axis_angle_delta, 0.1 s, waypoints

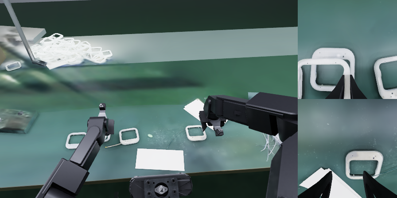R 542 -285 82, 0 0 -100, 0 100 0, 49. L 593 191 55, 50 -2 -87, -4 -100 0, 8. Camera -46 25 858, 72 -5 -69, -7 -100 -1

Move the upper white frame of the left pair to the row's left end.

right position: 0.0 0.0 0.0; rotation: 0.66 -0.03 -0.75 0.6; gripper: 5.0
left position: -0.3 5.8 -0.1; rotation: -0.05 0.00 1.00 1.3; gripper: 0.0
